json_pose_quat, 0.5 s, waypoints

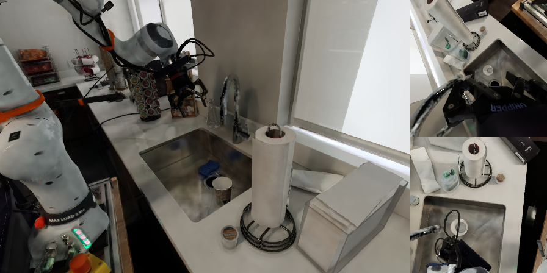R 452 105 275, 10 -56 -82, -81 43 -39, 88. Camera 197 -554 564, 35 80 -49, 89 -44 -9
{"arm": {"position": [0.452, 0.105, 0.275], "rotation": [0.091, 0.454, -0.840, 0.282], "gripper": 0.088}}

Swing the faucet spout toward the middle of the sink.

{"arm": {"position": [0.508, 0.113, 0.259], "rotation": [0.162, 0.609, -0.696, 0.345]}}
